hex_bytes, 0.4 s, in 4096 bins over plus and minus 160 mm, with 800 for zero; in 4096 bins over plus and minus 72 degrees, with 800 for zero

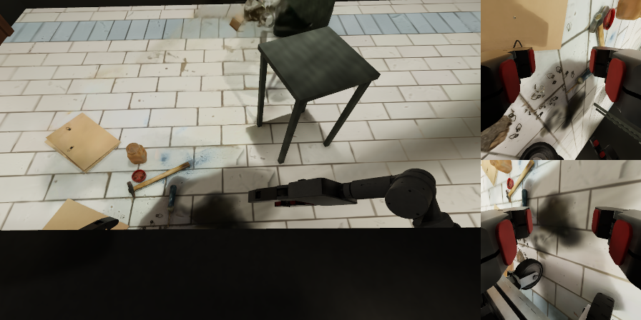R 90 777 291, -61 76 21, 79 61 8, 106. L -491 903 190, 36 69 63, 15 -71 69, 106. Base. Camera 968, 0 86 51, 100 0 0

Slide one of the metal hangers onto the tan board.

8008008008008008000008727AE7E38017F87FE000800800800
